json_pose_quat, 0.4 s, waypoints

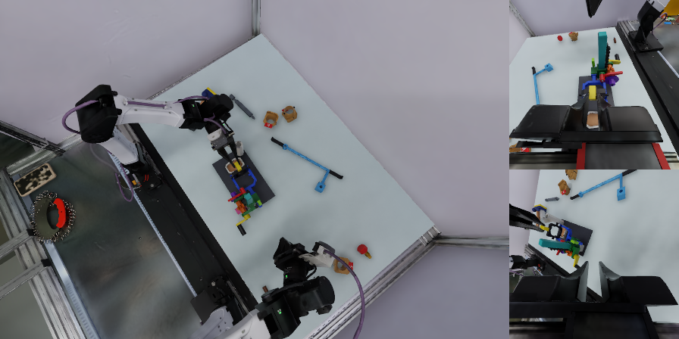R 280 -243 191, 59 57 -57, 35 -82 -46, 22. L 302 64 154, -7 -98 -20, -99 8 -6, 14. Camera 217 -169 955, 15 21 -97, 81 -59 0
{"right": {"position": [0.280, -0.243, 0.191], "rotation": [0.290, -0.884, -0.078, -0.358], "gripper": 0.022}, "left": {"position": [0.302, 0.064, 0.154], "rotation": [0.449, 0.511, -0.583, 0.445], "gripper": 0.014}}

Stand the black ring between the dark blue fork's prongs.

{"right": {"gripper": 0.023}, "left": {"position": [0.304, 0.067, 0.139], "rotation": [0.451, 0.516, -0.581, 0.439], "gripper": 0.000}}
